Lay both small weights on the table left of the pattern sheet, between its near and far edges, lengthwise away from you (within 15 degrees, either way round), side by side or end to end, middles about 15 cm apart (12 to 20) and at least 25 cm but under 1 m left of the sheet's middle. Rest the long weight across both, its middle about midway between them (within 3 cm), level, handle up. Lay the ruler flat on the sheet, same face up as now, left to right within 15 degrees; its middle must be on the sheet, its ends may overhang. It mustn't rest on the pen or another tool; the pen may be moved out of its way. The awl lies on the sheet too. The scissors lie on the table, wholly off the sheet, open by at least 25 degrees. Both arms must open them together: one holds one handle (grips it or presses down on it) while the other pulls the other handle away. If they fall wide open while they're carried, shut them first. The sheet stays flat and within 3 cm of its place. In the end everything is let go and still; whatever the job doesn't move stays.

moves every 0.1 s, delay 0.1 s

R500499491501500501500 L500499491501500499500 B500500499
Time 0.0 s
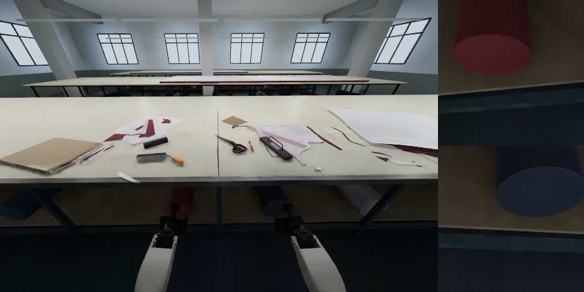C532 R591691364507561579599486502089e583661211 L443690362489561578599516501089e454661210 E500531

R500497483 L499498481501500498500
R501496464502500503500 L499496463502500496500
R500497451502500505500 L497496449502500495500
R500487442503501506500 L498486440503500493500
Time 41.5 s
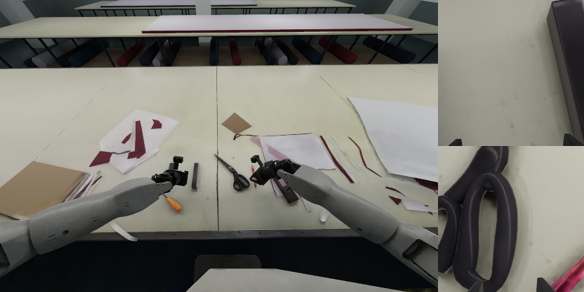C552 R541678337452585523571523566029e636620241 L449676339510580559598501482057e367593241 E500551

R500501498e511483512 L566502486507513497507
R502497501 L567501485507513497509
R505490511 L567501484506513496506
R501498501e508484511 L568501484506513496509
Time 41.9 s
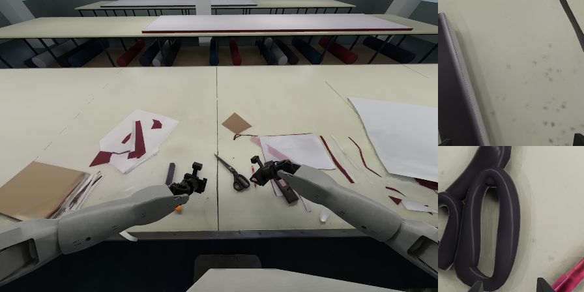C552 R542678337452585523571522566029e638616243 L474677334523573564594502465067e374601245 E500551

R497504493e510482512 L567501485507513496507
R502501497 L568500485507513495510
R504493508 L568501485506513495507
R501497503e507484512 L559501487505511495508
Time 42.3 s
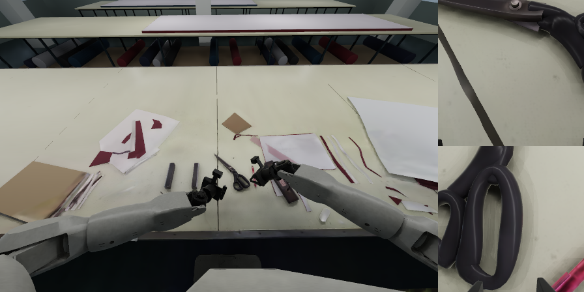C552 R541678336452585522571523567029e640613246 L499678328538565565586501449078e383610250 E500551

R499502496e508482513 L553500489504510496505
R501500498 L538499493503507497505
R502495506 L526499496502505498500
L512497500502502499500
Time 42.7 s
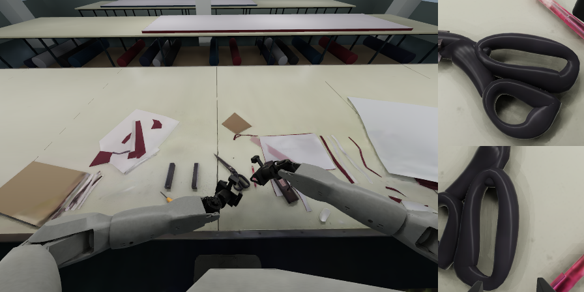C552 R542678336452585522571523567029e642610248 L517679323549561563579500439085e391617254 E500551

R499503496e504489507 L504497502
R499502496e504490506 L500498502
R502497501 L499499501
R501495504 L499499501
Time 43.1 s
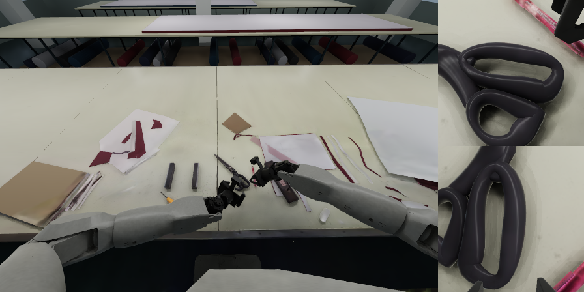C552 R541679335452585521571523567029e643608249 L520679323550559563578500437085e393617255 E500551

L499499501
R499503496
R499501498 L500498501
hold
